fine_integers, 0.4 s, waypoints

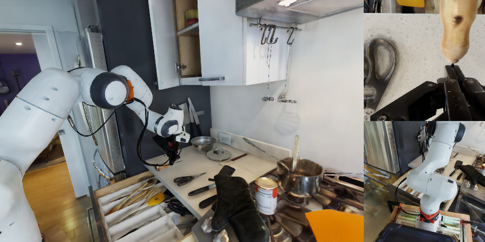R 686 96 80, 2 25 -97, 32 92 24, 3. Camera -3 -570 566, 75 61 -24, 61 -79 -9
68586,9586,7955,-5126,-30548,-3876,346

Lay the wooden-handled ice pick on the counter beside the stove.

73980,9478,4335,-5352,-30560,-3370,15
